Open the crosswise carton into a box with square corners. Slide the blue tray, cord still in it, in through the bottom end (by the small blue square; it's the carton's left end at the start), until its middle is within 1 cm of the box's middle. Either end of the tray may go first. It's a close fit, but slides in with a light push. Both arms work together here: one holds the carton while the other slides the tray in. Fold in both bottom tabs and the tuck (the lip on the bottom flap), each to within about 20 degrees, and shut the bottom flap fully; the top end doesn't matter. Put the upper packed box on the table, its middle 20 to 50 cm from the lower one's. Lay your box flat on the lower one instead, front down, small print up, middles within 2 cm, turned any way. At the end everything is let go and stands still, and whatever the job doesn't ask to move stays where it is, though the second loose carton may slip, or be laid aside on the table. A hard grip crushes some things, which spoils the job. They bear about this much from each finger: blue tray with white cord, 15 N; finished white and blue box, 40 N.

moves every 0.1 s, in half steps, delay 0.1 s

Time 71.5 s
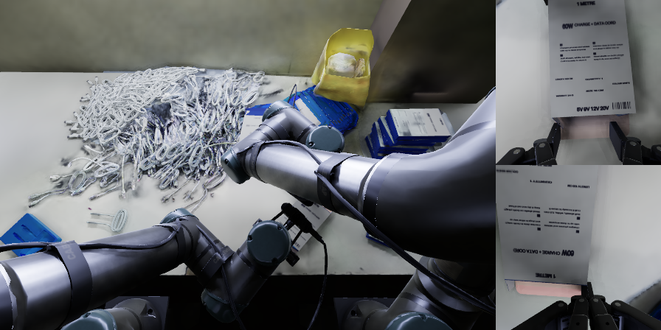C563 R544682322508599507423501564001 L520684282519596519569500428064

L513498505
L507500503
L503500505
hold
L495496496497500502500
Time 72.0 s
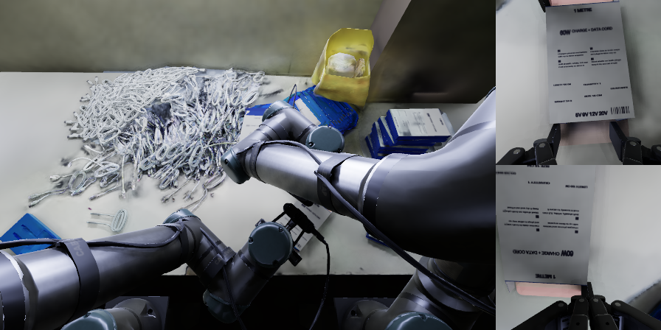C563 R544682322508599508423501564001 L521684282521596520569500428064

L488492489496500505500
L485490486495500506500
L486490490498500504460
L488488493498500501460
L488488496502500499460
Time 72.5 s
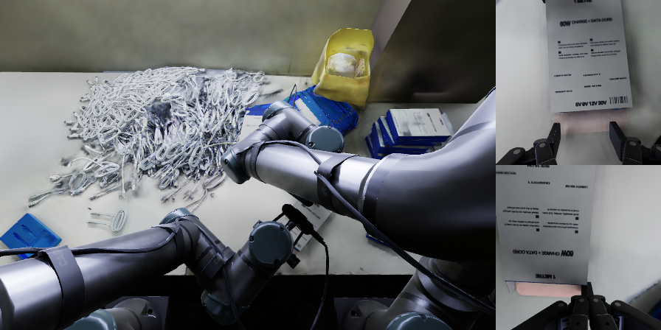C563 R544682322508599508423501564001 L519682280518597517569500428048

L488490496502500499473
L489492495501500497489
L491490497
L492492496
L492492496
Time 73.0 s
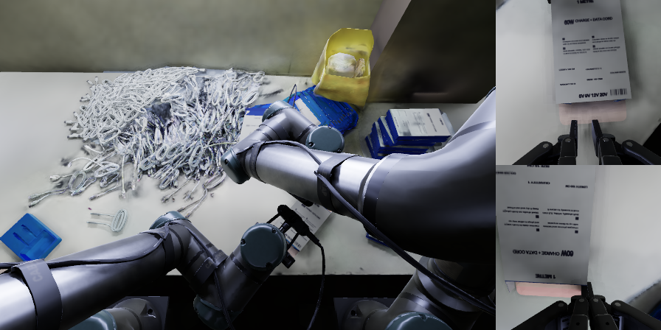C563 R544682322508599508423501564001 L516680279519597518569500428021

L493494497
L493494497
L493496497
L493496497502500499500
L494496499
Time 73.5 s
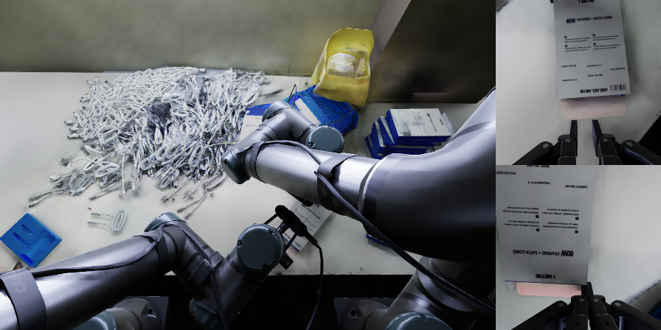C563 R544682322508599508423501564001 L515679278519597518569500428021

L496496498
L497496499
L496496498
L494496499
L494496499
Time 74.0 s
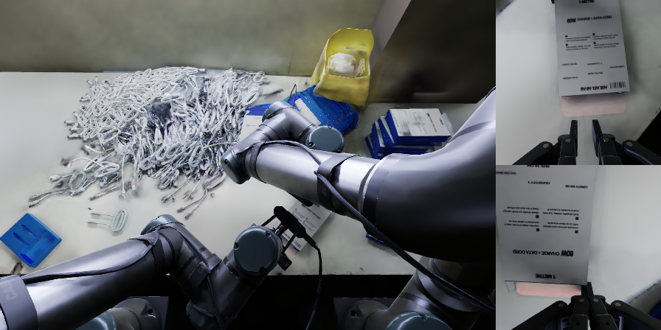C563 R544682322508599508423501564001 L514678278519596519569500428021

L494498499
L496496498
L496496498
L496496498
L496498498
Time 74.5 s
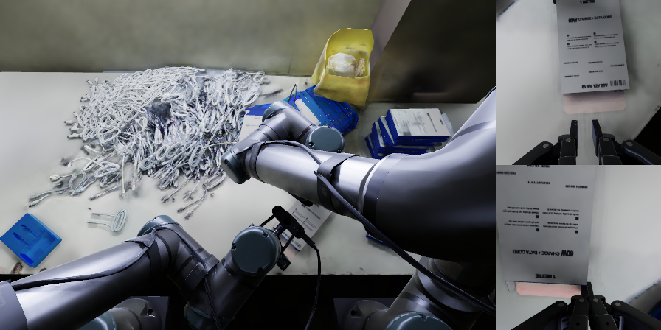C563 R544682322508599508423501564001 L513677278519596519569500428021

hold
hold
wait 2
R500502500497500502500 L498500501492456491500
R501502502493500507500 L500500500482410481500
R501502502490500510500 L500500500476378475500
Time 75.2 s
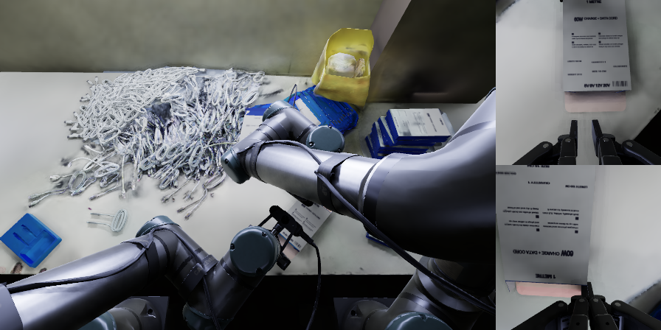C563 R544682322506600506423501564001 L513677278519596519585493448021

R501502502490500510500 L500500500476378475500
R500504500491500508500 L500500500476380475500
R500504500491500508500 L500500500476378475500
R500502500491500508500 L501500502476380475500
R501502502488500508500 L501498502474378476500
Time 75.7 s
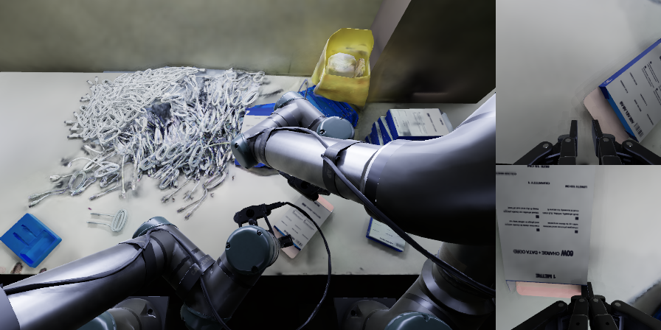C563 R544682322500600499423500564001 L513677277520596519591475534021

R503502501493500505500 L497496507490424478500
L495494511506468481500
L493494514519500485500
L493494512517500486500
L495496511514500488500
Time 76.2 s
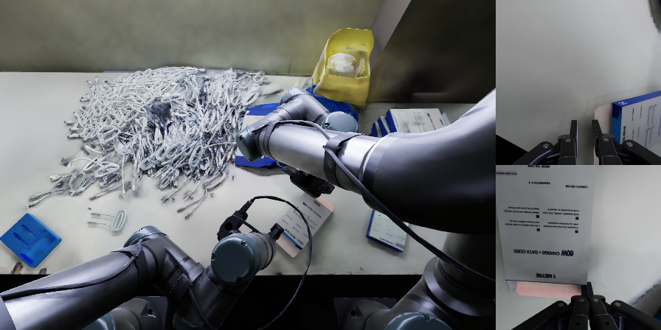C563 R544682322497600496423500564001 L512676279527592528563461568021

L495496511514500488500
L497496509512500489500
L496496508510500490500
L497496507509500492500
L496496508509500492500
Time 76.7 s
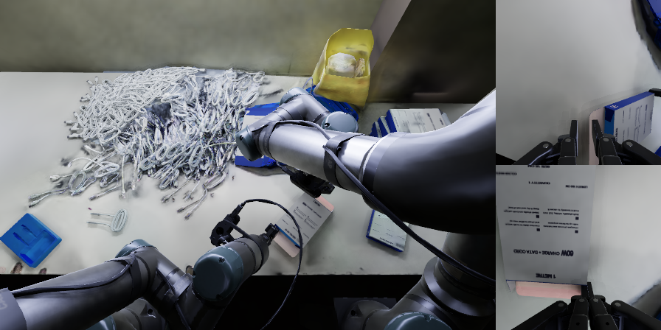C563 R544682322497600496423500564001 L511675281534587536559451564021

L497498507508500494500
L496498505508500494500
L498498504507498495500
L498498504505500494500
L501500504
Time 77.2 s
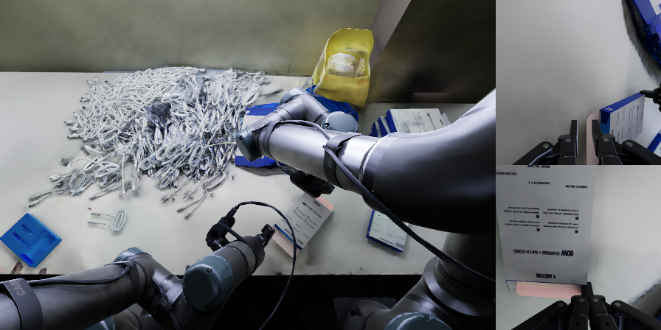C563 R544682322497600496423500564001 L510674283538582542556443561021

L499504503
L501504502
L502504503
L504504502
L504504502
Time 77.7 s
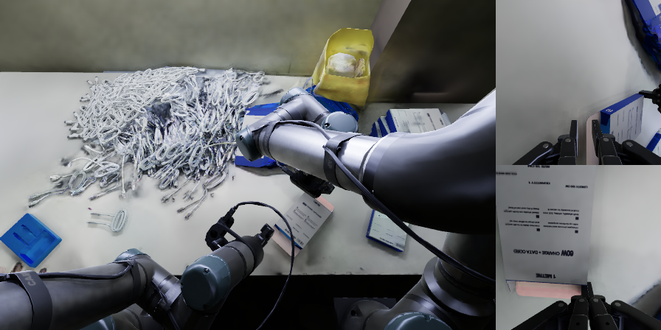C563 R544682322497600496423500564001 L510676283539582541556443560021

L504504502
L502504503
L502502503
hold
hold
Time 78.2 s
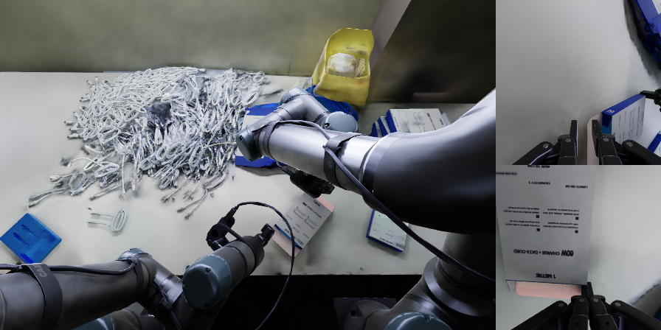C563 R544682322497600496423500564001 L511676283539582541556443560021

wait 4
L505506507
L509514513
L514514517
L517508518
L511500509
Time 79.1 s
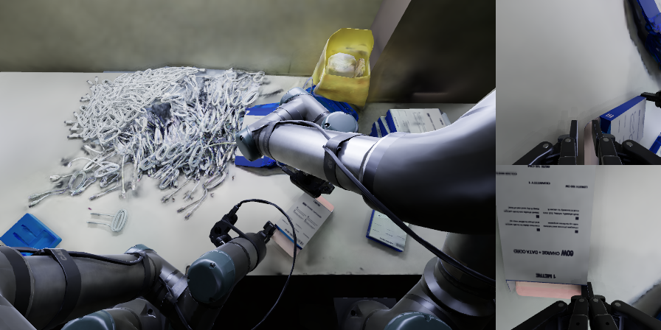C563 R544682322497600496423500564001 L513678286539582542556443560021

L501498502
L497496495500500500490
L495496493500500500490
L498496497500500500485
L499496498498500501495
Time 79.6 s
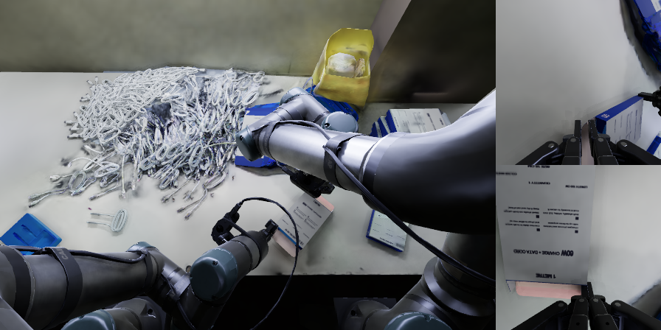C563 R544682322497600496423500564001 L513677286539582542556442560011

L500498500498500501492
L501498502
L502500503490500510495
L502500503479500519500
L503498505472500526500
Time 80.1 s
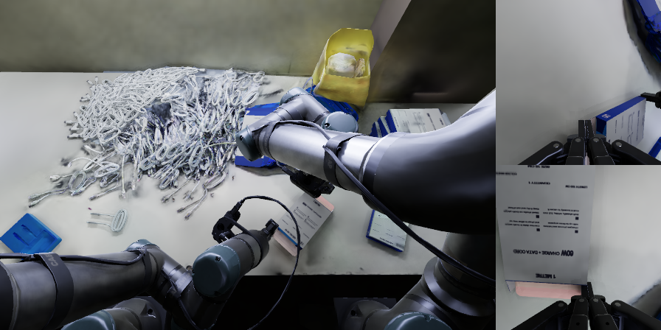C563 R544682322497600496423500564001 L513677287536585538558447562003

L503502501470500527500
L503504501470500527500
L503504501470500527500
L501504502471500529498
L501504502471500529498
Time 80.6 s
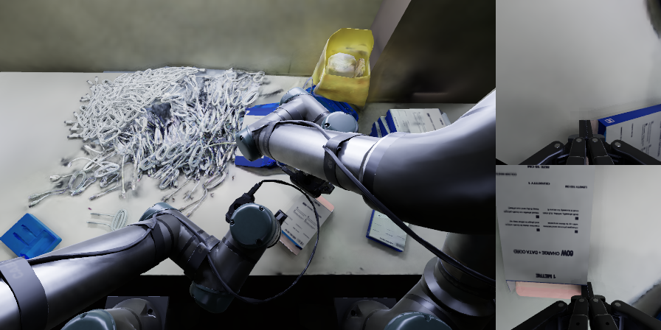C563 R544682322497600496423500564001 L514678287516597517566477571002

L499504498481500518498
L499504498492500506498
L499502498500500500514
L499502498500500500505
L499494498500500500505
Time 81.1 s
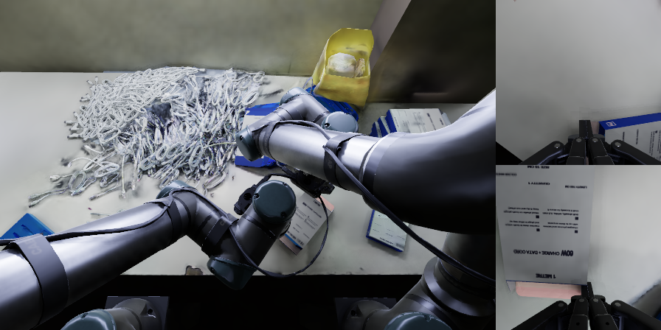C563 R544682322497600496423500564001 L514678287506600507568491573014

L499486498500500500494
L496476498
L495474496
L495482496
L493490493505500494493
